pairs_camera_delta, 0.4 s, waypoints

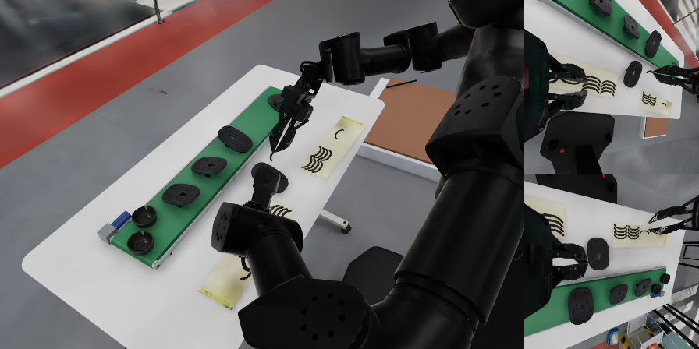R 40 -77 1065, -43 81 41, -81 -54 23, 4. L 14 142 891, 16 16 97, 95 23 -19, 19. Camera 799, 0 -70 -72

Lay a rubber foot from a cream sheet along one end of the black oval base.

R: position x=-31 y=+20 z=-16 rotation rx=+1.5 ry=-1.9 rz=+1.4 grip=-4 | L: position x=-24 y=+27 z=-23 rotation rx=-2.8 ry=+1.9 rz=+3.3 grip=+1
